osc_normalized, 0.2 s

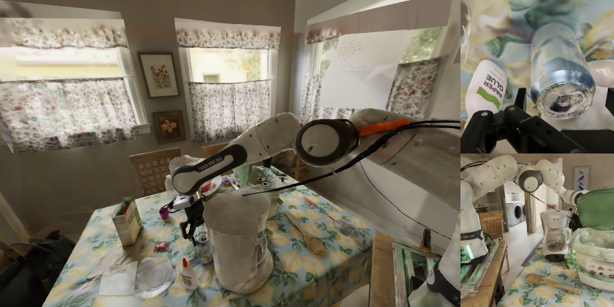R 649 213 111, -36 5 -93, -16 -99 1, 84. Camera 221 478 662, 64 -68 -36, -74 -67 -7

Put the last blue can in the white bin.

[-0.002, -0.001, -0.021, 0.000, 0.011, 0.004, -0.47]
